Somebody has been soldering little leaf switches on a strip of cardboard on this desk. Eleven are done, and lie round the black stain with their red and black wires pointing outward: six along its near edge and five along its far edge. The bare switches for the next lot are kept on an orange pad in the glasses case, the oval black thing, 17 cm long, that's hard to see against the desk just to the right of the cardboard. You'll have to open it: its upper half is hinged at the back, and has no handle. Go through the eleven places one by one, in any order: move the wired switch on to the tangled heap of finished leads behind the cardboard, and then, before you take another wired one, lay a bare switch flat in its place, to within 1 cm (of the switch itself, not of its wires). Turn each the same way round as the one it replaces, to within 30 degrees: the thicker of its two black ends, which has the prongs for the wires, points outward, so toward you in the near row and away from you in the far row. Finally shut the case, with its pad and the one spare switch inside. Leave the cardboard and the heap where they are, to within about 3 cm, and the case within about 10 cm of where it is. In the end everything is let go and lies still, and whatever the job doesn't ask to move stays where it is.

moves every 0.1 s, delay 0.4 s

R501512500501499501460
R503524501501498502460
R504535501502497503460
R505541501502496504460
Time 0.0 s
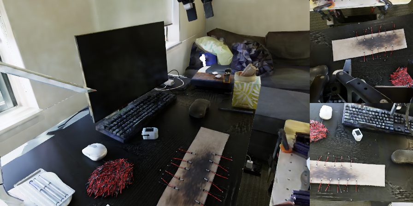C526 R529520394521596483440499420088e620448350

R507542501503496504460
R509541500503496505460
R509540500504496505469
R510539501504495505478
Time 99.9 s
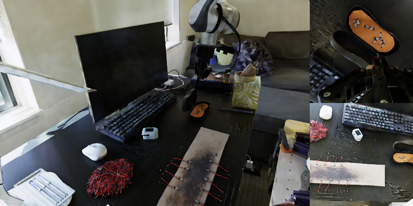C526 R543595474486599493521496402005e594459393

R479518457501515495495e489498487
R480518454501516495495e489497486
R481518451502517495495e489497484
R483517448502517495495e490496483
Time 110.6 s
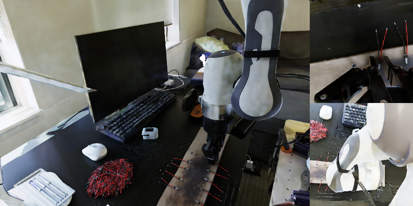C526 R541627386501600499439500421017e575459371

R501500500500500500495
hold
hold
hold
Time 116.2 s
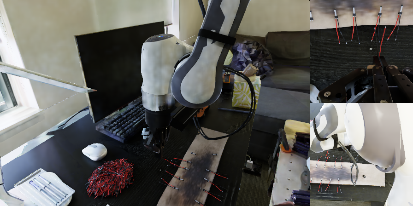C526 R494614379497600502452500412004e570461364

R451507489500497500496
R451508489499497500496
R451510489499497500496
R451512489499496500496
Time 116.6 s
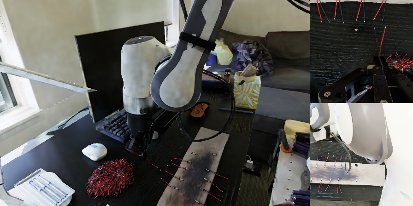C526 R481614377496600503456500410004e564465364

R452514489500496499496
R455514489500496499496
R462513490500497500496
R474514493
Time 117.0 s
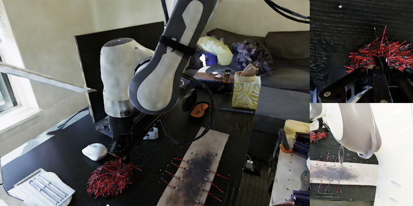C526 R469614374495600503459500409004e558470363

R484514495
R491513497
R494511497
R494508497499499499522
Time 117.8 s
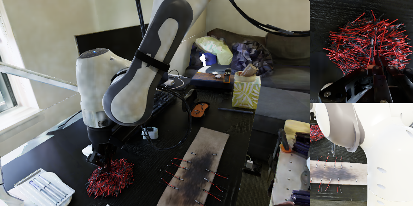C526 R458619372495600503462501407006e551478363

R496503497
R497503497
R499502499
hold
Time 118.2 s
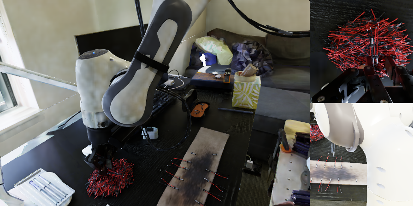C526 R457619372495600503462501407026e550479363

hold
hold
hold
hold
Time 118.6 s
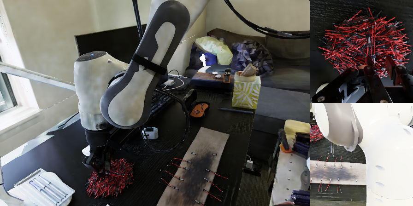C526 R456620371495600502462500407026e550480364

hold
R501494499
R501490499
R501483500
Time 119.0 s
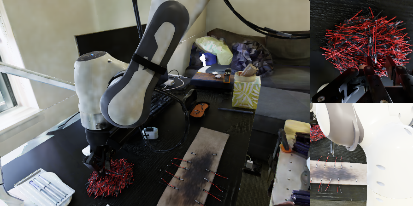C526 R456620371495600502462500407026e550479364

R502476500
R502478500
R503483500
R504489500
R505494500
R506496499
R506496499
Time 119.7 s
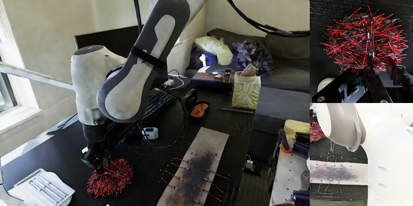C526 R455616372495600503462500407026e551478364

R505496499
R505497499
R504498499
R503499499
hold
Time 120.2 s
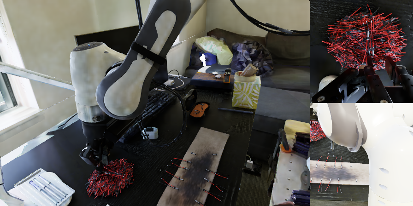C526 R456615372495600503462500407026e552477364

hold
R498501500
R498501500
R498501500
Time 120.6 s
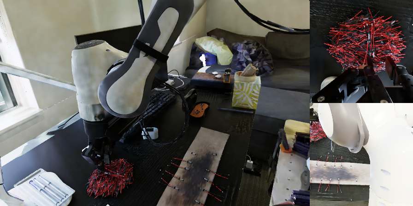C526 R457614371495600503462501407026e553476364

R498501500
R498501500
R498501500
R498501500
R499500506e500501503
R504498524500499500500e503498509
R513495551500499499500e508495518
R526491580501498498500e514490528
R542486606501498497500e523485537
R561482624501497496500e532480541
R551484589500497496500e526483528
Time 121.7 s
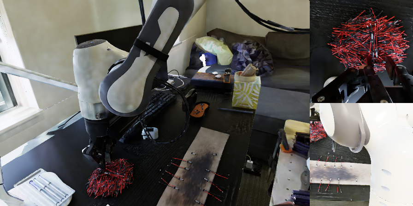C526 R458614376495600503462501408026e554475367

R563482590499497496500e531481526
R577481589499496495500e536479525
R597479600498496495500e544477526
R578483575498497496500e536482519
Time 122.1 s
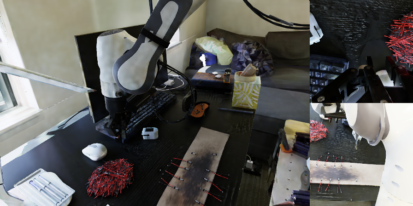C526 R470611411497600504462503408026e559473377

R587482572498497497500e539481516
R592482564497496497500e540481512
R603482562497496497500e543481510
R607482557497496497500e544481508
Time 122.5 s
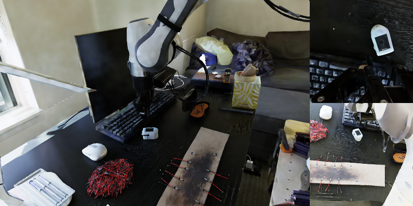C526 R493607441501600503463503407026e569468386

R598483545497497498500e540483504
R578485529497497499500e532486499
R551489513497497499500e521489496
R525492501498497500500e511493494
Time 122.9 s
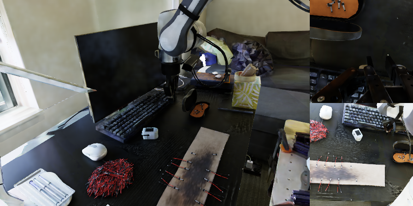C526 R521603462504600501464503407026e581464392

R508494496499497500500
R500496494
R499496496
R499496497
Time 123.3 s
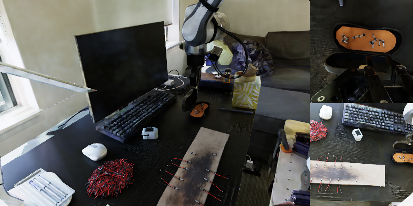C526 R542600471505600499465501406026e589461394

R500496498
R501496498
R502497498
R502498499
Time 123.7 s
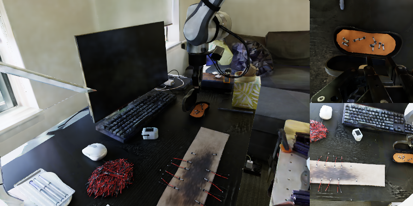C526 R542600471505600499466501406026e590460393

hold
hold
hold
hold
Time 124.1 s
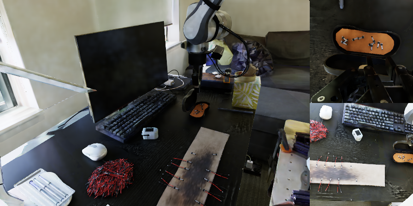C526 R542599470505600499467501405026e590460392

hold
R496511497500497504484
R493520493501493509484
R489529491503490513487
R488535491504489515500
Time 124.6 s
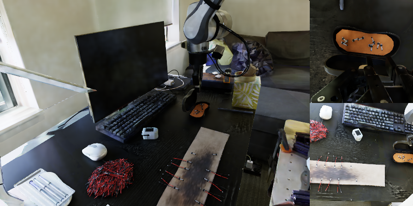C526 R542599470505600499467501405026e590460392

R488538492504488516500
R487538493505488516500
R489537498505489516500
R491534501505490515500
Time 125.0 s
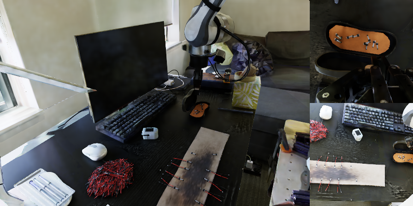C526 R540604466495600499475498403010e591460394

R493527504504492512500
R494523507503496508500
R493519508503498505500
R491514508503500503500
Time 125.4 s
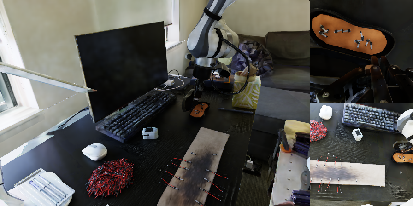C526 R538614462480598499488497401010e593463400

R489512507503500503500
R489511508502501503500
R490509509502501503500
R490508510502501503500
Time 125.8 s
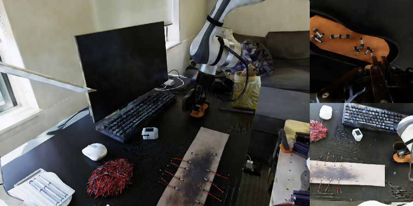C526 R539620462476597499492497400010e595467406

R490508511503501503500
R490508511503501503500
R490508511502501503500
R490507510502501503500
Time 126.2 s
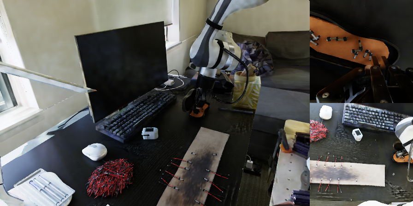C526 R539622461476597499493497400010e595468407

R489506511502501503500
R490505511502501503500
R490505511502501503500
R490505511502501503500
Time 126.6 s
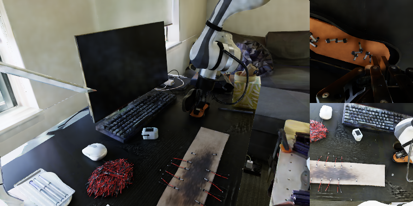C526 R539623461476597499493497400010e595469408

R490505511502502503500
R492505509502501502500
R494505506
R496504504
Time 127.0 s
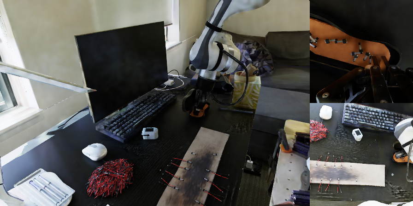C526 R538623462476597500493498400010e595470409

R497504503
R497503503
R498503502
R499501501
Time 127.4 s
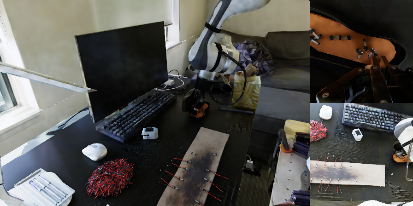C526 R537624463474597501492499400010e595471410

hold
hold
hold
R501500501500500500490
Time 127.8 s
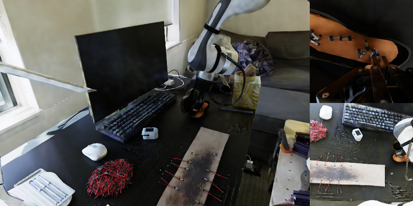C526 R536624464474597501492499400010e595472411

R501500501500500500490
R501500500500500500493
hold
hold
hold
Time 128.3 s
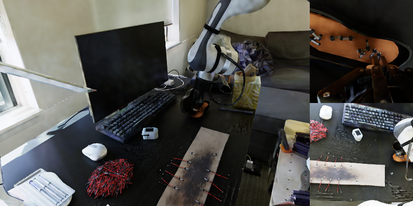C526 R536625464474596502492499400003e595472411

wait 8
R501497499
R501494499
R501486499
R501478499
R501465498499500498497
R501454496499500495497
R501447494498500493497
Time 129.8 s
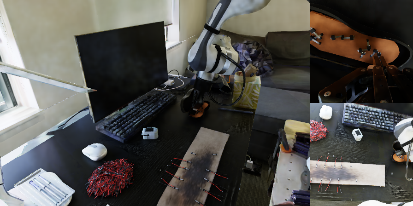C526 R536624464474596502492500400003e595471411

R502443492498501491497
R502441490498501491497
R503442490498502491497
R504456490498502493497
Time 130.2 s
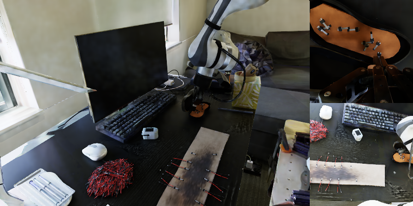C526 R536618466475597502493500400003e595468406

R504470491499502495497
R504483491499502497497
R503491491498502498497
R503493490498502498497
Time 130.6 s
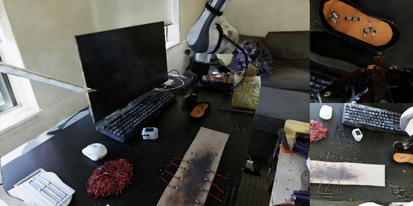C526 R536604466482598501494500400003e595461397

R502492491498502498497
R500491493
R500492495
R501494497
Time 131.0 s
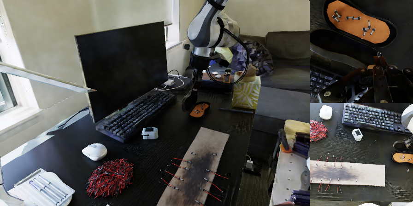C526 R536602466484599501493500400003e595459393

R501498499
R502500500
R501502501
R500502501
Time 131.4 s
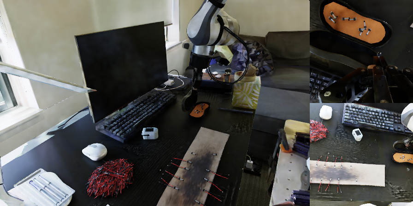C526 R536599464485599500492499400003e595458391

R499502501
R498502501
R498502501
R498502501
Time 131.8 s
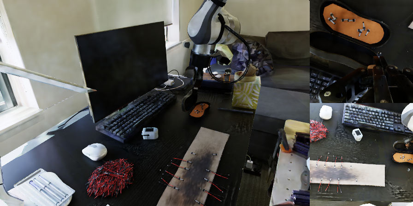C526 R537599464485599500492499400003e595457391

R498502501
R498502501
R498502499e499501502
R495505493500501500497e497501500
R492508484499504499497e495500498
R488512472499506498497e492500495
R486515462499509497497e489499491
R486517454500511497497e487498488
R487519447500512496497e486498485
R489519441501514496497e486497482
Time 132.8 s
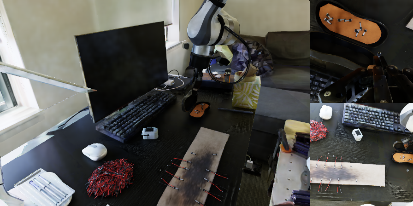C526 R535601460487599499489497401003e594458390

R492518437501515496497e487496479
R496517434502516497497e488495476
R500515433502516497497e490494474
R505512432503516497497e493493472
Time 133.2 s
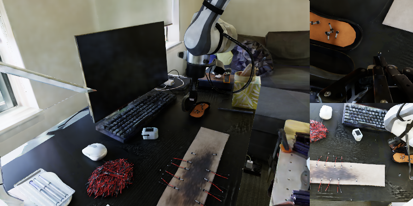C526 R530607444492600497479495402003e590458387

R509509434503517497497e496492472
R512507436503516498497e498492472
R515505440503516499497e501492473
R516504446503515500497e502492475
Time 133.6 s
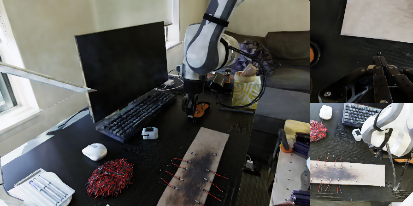C526 R529615422497600497464496407003e585457382

R517502452503514501497e504493477
R517500459502512501497e505493480
R515499467502510501497e506494483
R512497477502508502497e507494486
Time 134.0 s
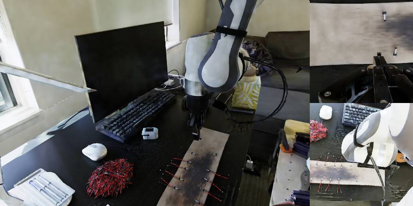C526 R532619402501600498450499414003e582457375

R508495486502506502497e507495490
R504494495502504503497e508495493
R502494500502503503497
R500494503502502503497
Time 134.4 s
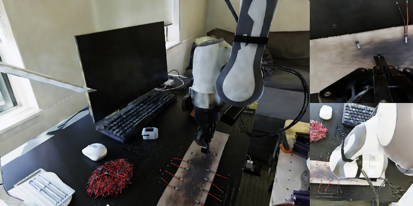C526 R536621390503600498441500419003e581456371

R500494503501501503497
R499494502
R499494502
R500494501
